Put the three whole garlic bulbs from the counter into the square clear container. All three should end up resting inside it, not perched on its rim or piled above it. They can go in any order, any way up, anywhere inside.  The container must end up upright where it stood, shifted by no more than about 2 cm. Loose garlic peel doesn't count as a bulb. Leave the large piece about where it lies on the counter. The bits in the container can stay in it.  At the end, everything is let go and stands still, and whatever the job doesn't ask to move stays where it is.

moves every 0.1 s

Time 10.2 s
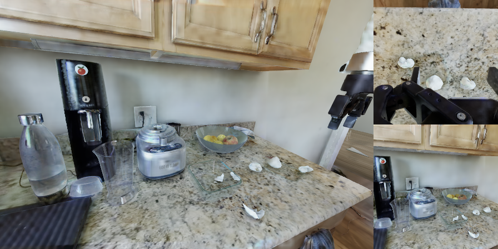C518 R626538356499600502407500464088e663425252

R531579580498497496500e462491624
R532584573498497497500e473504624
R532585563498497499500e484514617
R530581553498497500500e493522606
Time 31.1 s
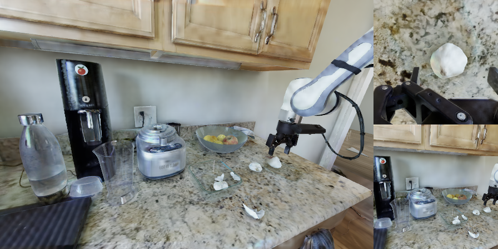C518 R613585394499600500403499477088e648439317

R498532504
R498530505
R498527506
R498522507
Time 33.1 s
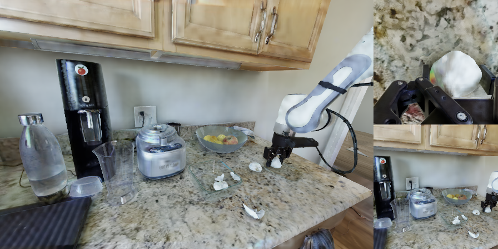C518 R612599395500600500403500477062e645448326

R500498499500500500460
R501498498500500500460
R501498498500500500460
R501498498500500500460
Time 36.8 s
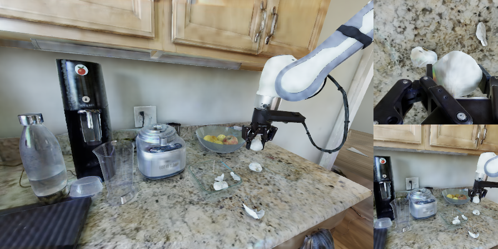C518 R573568378499600502401499487057e638434305

R459505494498502499490
R455505493498503498490
R463505495498502498490
R460505494498502498490
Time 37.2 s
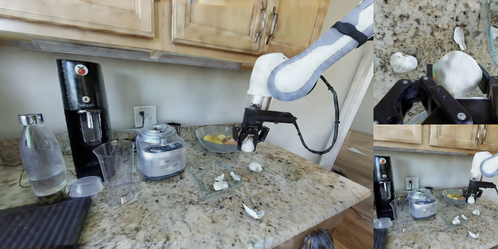C518 R562568374499600502401499490057e634436306

R459505494498502499490
R454505492498503499490
R462505495498502498490
R460505494498502498490
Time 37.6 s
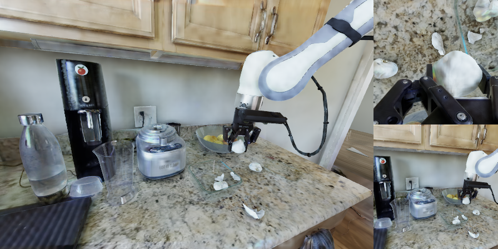C518 R552568370498600501400498492057e630437306

R458506494498503498490
R453506493498503498490
R462506495498502498490
R461511495498502498490
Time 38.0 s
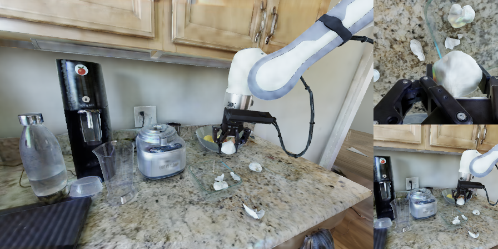C518 R540567366499600501400499495057e625441307

R460516495499503498490
R455520493499503498490
R464518496499502498490
R473530499
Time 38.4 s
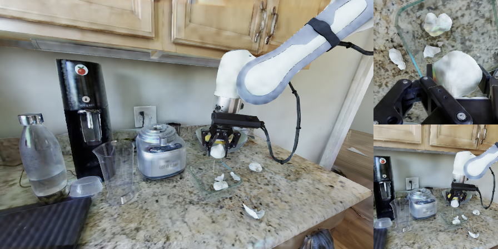C518 R530570362498600501400498497057e620445309

R482540504499502498490
R486549506
R488551508
R489547509
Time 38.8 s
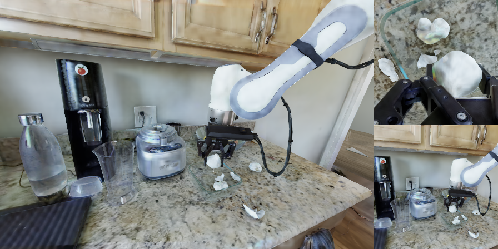C518 R528581361500600499400500498057e615450312

R491541509
R492533509
R492524509
R492521508
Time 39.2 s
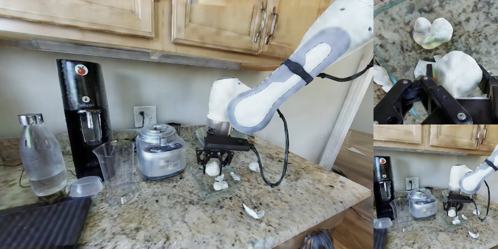C518 R528589361500600499400500498057e613455314

R493519507
R493519507
R494519507
R494519507
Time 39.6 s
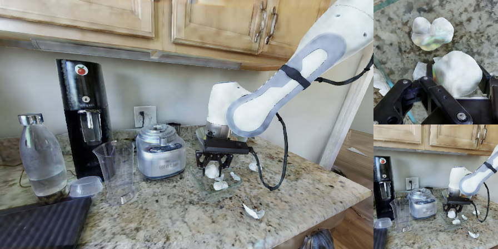C518 R528591361500600499400500498057e612457315

R494520507
R494518507
R493515507
R493512506
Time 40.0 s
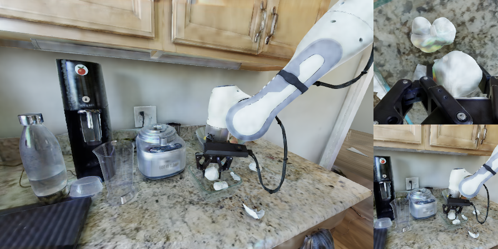C518 R528594361500600499400500498057e611458315

R493510506
R494510506
R494510506
R495509506
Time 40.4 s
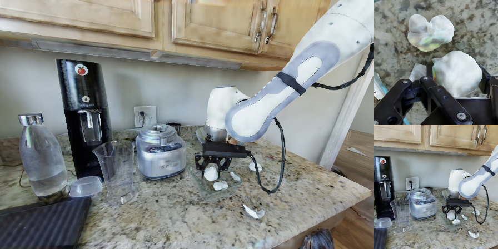C518 R527595362500600500400500498057e610459316

R496507504
R498504502
hold
hold
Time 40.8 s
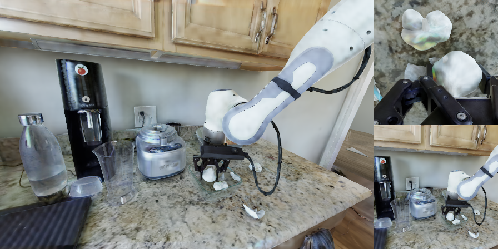C518 R526597363500600500400500498057e609461317

R501497500
R501498499
R502498499
R502498499
R502498499
R502498499
R502498499
R502498499
R502498499
R502498499
R502498499
R502499499
R502499498
R502500498
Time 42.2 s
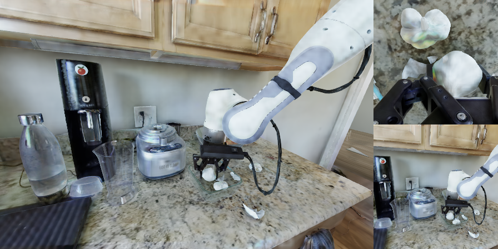C518 R526596363500600500400500498057e609461316

R502500498
hold
hold
hold
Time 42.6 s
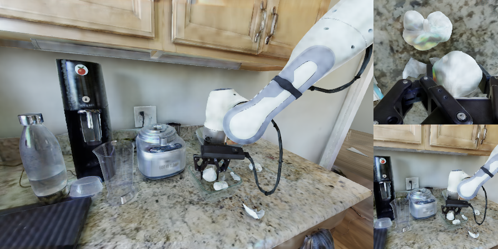C518 R526596363500600500400500498057e610461316

hold
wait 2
R500500501500500500514
R500500501500500500512
R500499501500500500512
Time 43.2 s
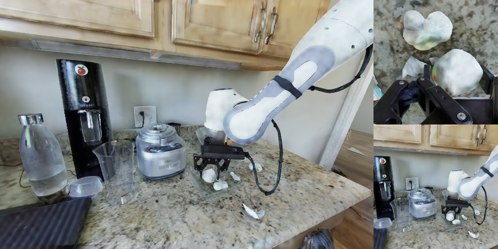C518 R526596363500600500400500498066e610460316

R500499500500500500506
R500486500
R500472500
R502452499
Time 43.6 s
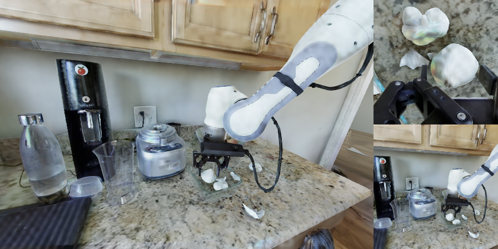C518 R525592364499600501400499498069e611458315

R504436497
R521436500498504499500
R537442504497507500500
R550465507496510500519
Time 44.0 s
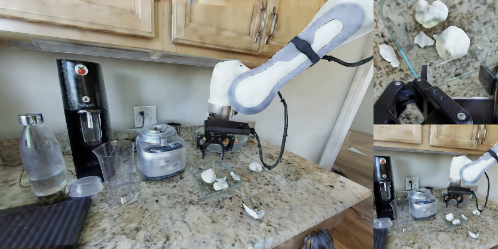C518 R530574367500600503400500503071e617449311

R555485508496510500519
R554499507496510500516
R536504502496507501507
R532505504497507502500
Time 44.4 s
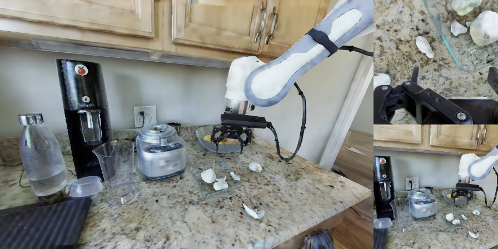C518 R546572371503600501401502513088e624443309

R531504506498508503500
R536504509499509503500
R528502507499507503500
R530502508499507503500
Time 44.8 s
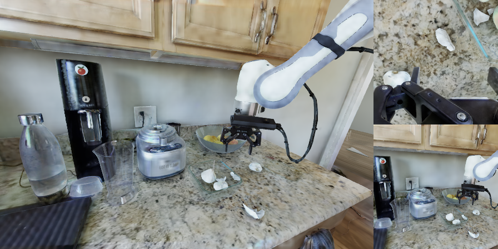C518 R556574375503600501402502521088e628440309

R531503509499508503500
R536505511499509503500
R527504509499507503500
R528506509499507503500
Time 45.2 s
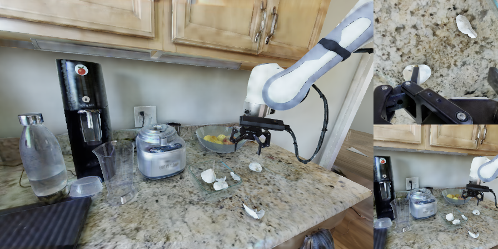C518 R567575378503600500404502529088e631439309

R526507509500507503500
R527508509500507503500
R524508509500506503500
R519507507499505503500
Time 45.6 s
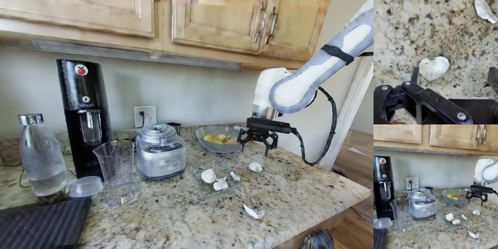C518 R577578381502600500407502536088e633438310

R514506506499504503500
R510505505499503503500
R507504505500502503500
R505504505500501503500
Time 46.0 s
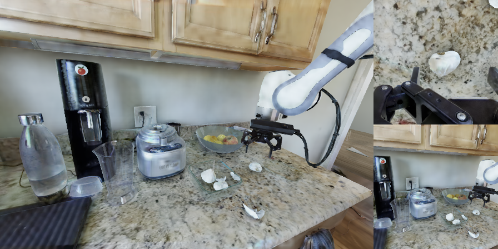C518 R581580383502600500408502540088e635438311

R504503504
R504503504
R504504505499500503500
R503503505
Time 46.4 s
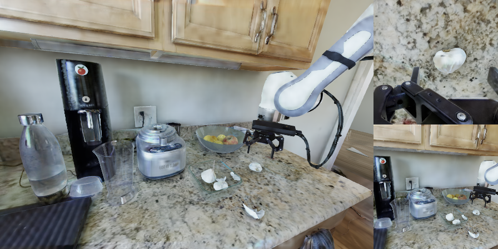C518 R584580383502600500409502541088e635438311

R501503504
R498502503
R496502502
R495501502
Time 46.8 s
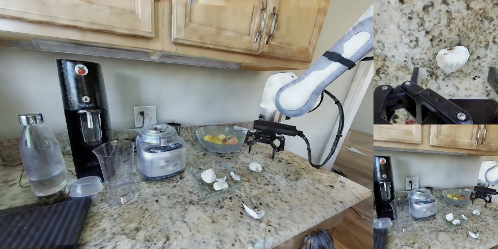C518 R585581383502600500409502542088e636438311

R495501503
R496501502
R497502502
R497502501
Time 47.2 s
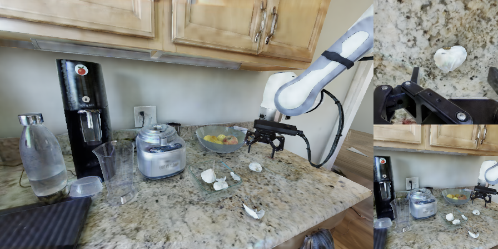C518 R585581384500600500409500540088e636438311

R497502500
R497502500
R498502501
R499502501
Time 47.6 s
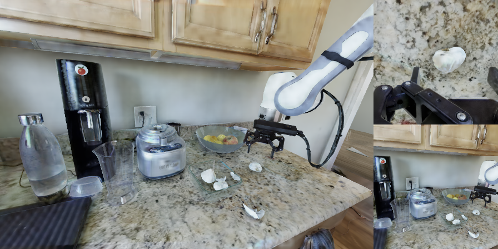C518 R584581384500600500408500540088e636438311

R499502502
R499501502
R499500502
R499500502
R499499502
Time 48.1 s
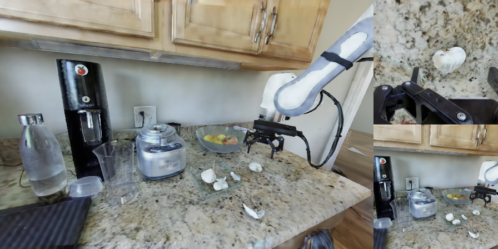C518 R584581384500600500408500540088e636439312

hold
hold
hold
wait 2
R501514500
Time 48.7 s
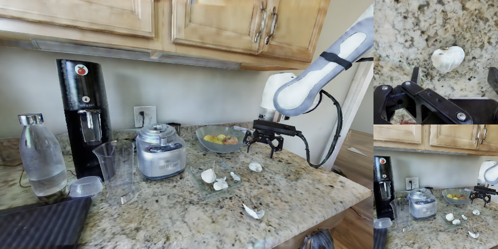C518 R584581384499600500408500540088e636439312

R501525501
R500526502
R500528504
R500526505
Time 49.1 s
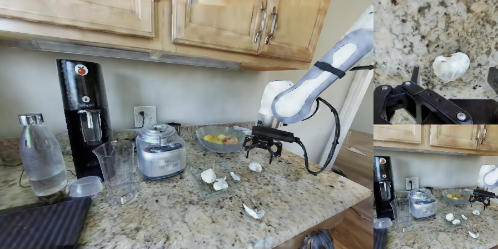C518 R584588383499600498409500540088e634442316

R500523506
R501519506
R501515505
R501512505
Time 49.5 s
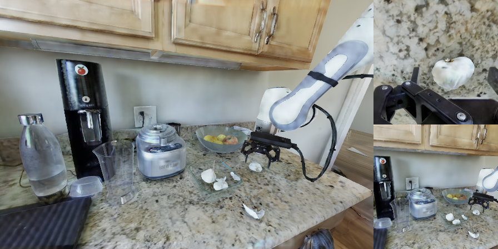C518 R584594384499600498409500541088e632445319

R501510504
R502509504
R502510504
R502510504503500498500
